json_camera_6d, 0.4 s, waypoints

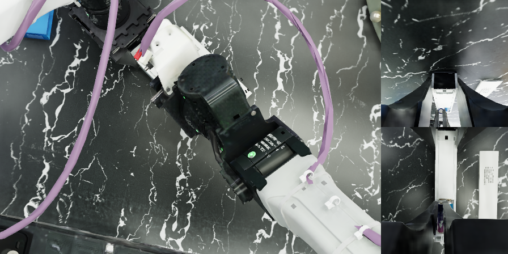R -19 -51 736, -51 -43 74, 71 -70 8, 9. L -79 -116 775, 9 23 97, 72 -69 10, 28. Camera 767, 0 -13 -99
{"right": {"position": [-0.019, -0.051, 0.736], "rotation": [-0.482, -0.568, -0.667, 0.710, -0.699, 0.082], "gripper": 0.009}, "left": {"position": [-0.079, -0.116, 0.775], "rotation": [-0.692, -0.687, 0.222, 0.716, -0.691, 0.096], "gripper": 0.028}}

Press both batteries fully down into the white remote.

{"right": {"position": [-0.006, -0.031, 0.757], "rotation": [-0.541, -0.634, -0.552, 0.714, -0.694, 0.098], "gripper": 0.000}, "left": {"position": [-0.098, -0.119, 0.797], "rotation": [-0.709, -0.689, 0.147, 0.705, -0.694, 0.146], "gripper": 0.018}}
